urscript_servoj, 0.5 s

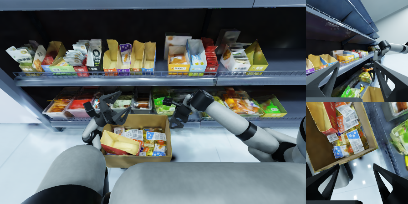R joints -13 36 -39 -131 -26 77 -72, 423 -39 -125, -1 41 -91, 92 -36 -17, 84. L joints 37 11 26 -130 42 -11 -81, 401 187 53, 43 -77 48, -81 -56 -18, 87. Torso joints 193. Base. Camera 66 62 391, 70 1 -72, 1 -100 -1
servoj([-0.2330, 0.6199, -0.6856, -2.2865, -0.4463, 1.3409, -1.2497]) # right
rq_move(17) # right
servoj([0.6452, 0.1884, 0.4531, -2.2718, 0.7345, -0.1994, -1.4127]) # left
rq_move(9) # left
set_torso([0.193])
set_base([0.000, 0.000, 0.0000])

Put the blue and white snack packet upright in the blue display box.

servoj([-0.4225, 0.4877, -0.9502, -2.1552, -0.5106, 1.3697, -1.2452]) # right
servoj([0.7140, 0.2261, 0.4416, -2.2679, 0.8242, -0.2653, -1.4416]) # left
rq_move(7) # left
set_base([0.000, 0.000, 0.0005])
